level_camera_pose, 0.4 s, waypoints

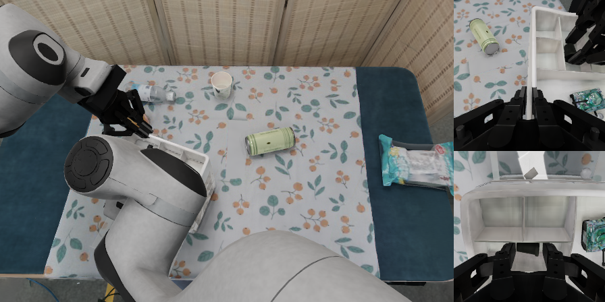R -141 641 201, 9 97 24, -94 0 35, 37. L -203 613 315, 55 81 -22, -36 0 -93, 8. Camera 862, -1 92 39, 100 1 0
R465660300509597524406500535037 L449653329555581478464500407008

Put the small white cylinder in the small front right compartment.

R463651296509597524406500535046 L449653329555581478463500407000
